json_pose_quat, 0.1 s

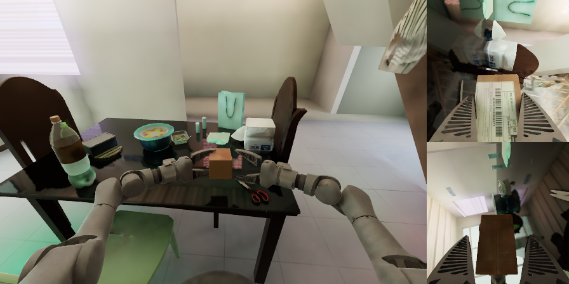R 479 -80 160, 56 82 -12, -21 0 -98, 119. L 508 26 157, 53 -84 -12, 21 0 98, 94. Base. Camera -117 24 623, 86 0 -51, 0 -100 0
{"right": {"position": [0.479, -0.080, 0.160], "rotation": [0.650, -0.692, 0.283, -0.136], "gripper": 0.119}, "left": {"position": [0.508, 0.026, 0.157], "rotation": [0.652, 0.697, 0.270, 0.127], "gripper": 0.094}, "base": [0.000, 0.000, 0.000]}

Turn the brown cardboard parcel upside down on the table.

{"right": {"position": [0.485, -0.062, 0.154], "rotation": [0.650, -0.692, 0.283, -0.137]}, "left": {"position": [0.508, 0.027, 0.158], "gripper": 0.070}}
